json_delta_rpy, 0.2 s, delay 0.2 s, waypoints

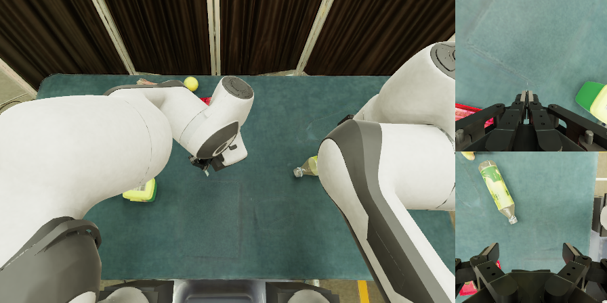R 335 -256 313, 2 0 -100, -100 3 -2, 85. L 405 46 93, -17 26 -95, -50 81 31, 1. Camera 138 -16 854, 38 0 -93, 2 -100 1

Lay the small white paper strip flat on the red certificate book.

{"left": {"position": {"x": 108.4, "y": -16.7, "z": -16.3}, "rotation": {"roll": 12.4, "pitch": 7.1, "yaw": 1.0}, "grip": 0.00}}
